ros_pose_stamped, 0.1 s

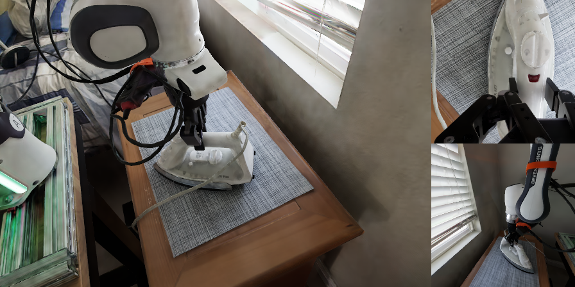R 361 -91 116, 0 0 -100, 50 86 0, 35. Camera 286 -488 538, 17 65 -74, 91 -40 -13
pose: {position: {x: 0.3614, y: -0.0907, z: 0.1165}, orientation: {x: 0.262, y: 0.965, z: 0.000, w: 0.001}}
gripper: {position: 0.0351}

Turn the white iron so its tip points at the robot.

pose: {position: {x: 0.3473, y: -0.0906, z: 0.1461}, orientation: {x: 0.258, y: 0.966, z: 0.000, w: -0.004}}
gripper: {position: 0.0000}
